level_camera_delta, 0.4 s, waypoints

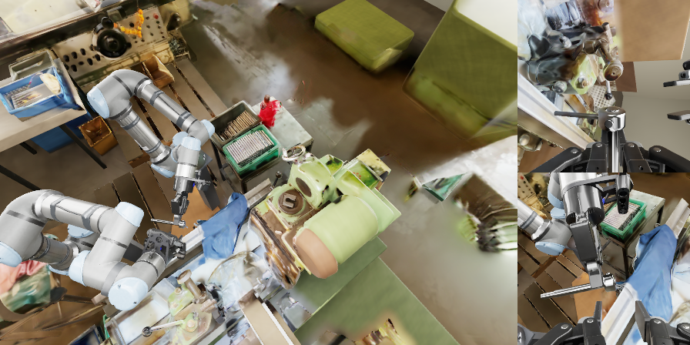R -298 962 239, 8 77 64, 94 15 -30, 39. L -317 1029 313, -15 35 -93, -7 -94 -34, 13. Camera 1599, -1 89 45, 100 1 0

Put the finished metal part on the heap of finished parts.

R513491492501559561499 L500500500500500500487
